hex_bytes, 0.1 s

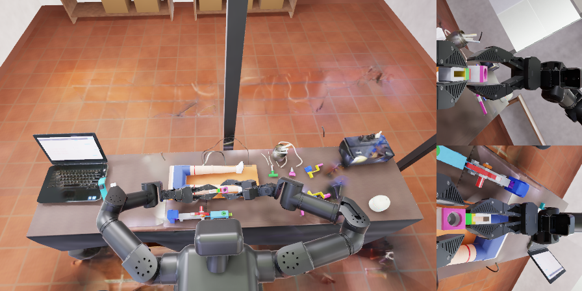R 28 1141 455, -82 54 17, -12 -47 88, 42. L -16 1155 455, 99 4 16, 12 47 -88, 18. Camera 1339, 0 84 54, 100 0 0

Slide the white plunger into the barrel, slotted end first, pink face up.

7FD7FE8078008008009DD800800800800800800F5C
